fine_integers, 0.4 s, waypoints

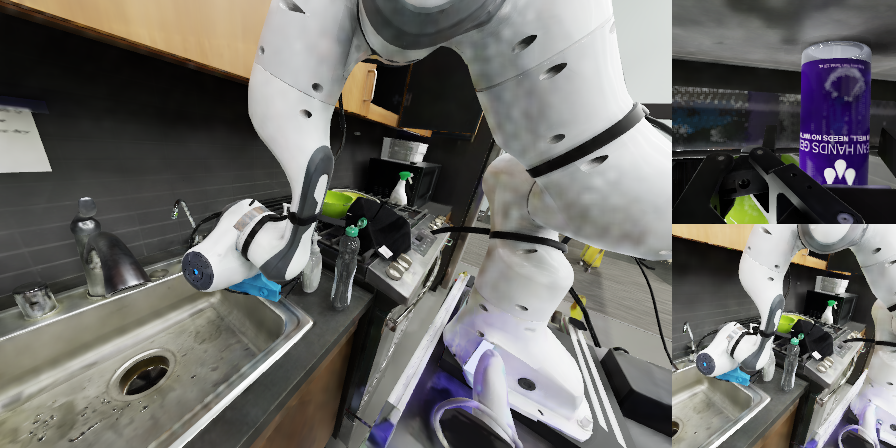R 550 57 32, 40 -85 -34, 91 42 0, 77. Camera 73 444 382, 55 -74 -38, -77 -63 13
55002,5738,3197,10719,16842,-7473,7662

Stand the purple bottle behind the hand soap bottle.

53483,9055,5955,10735,16944,-7385,7588
